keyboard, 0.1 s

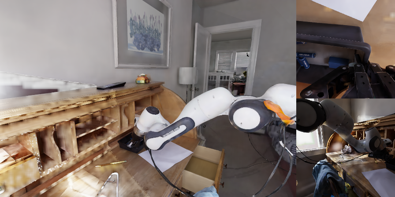R -113 496 835, -39 83 40, -50 17 -85, 7. Camera 537, 0 21 98, 100 1 0

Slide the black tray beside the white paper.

> d3 r6 s3 x7
